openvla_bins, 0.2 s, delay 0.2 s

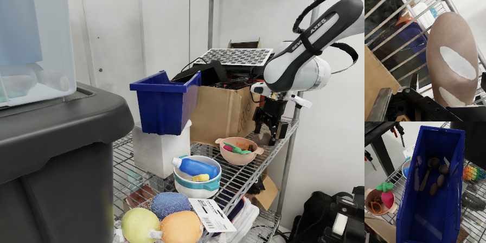R 303 66 810, -9 89 44, 29 45 -84, 85. Camera 380, -1 -93 -36

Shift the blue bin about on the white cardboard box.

128 128 128 128 128 128 246
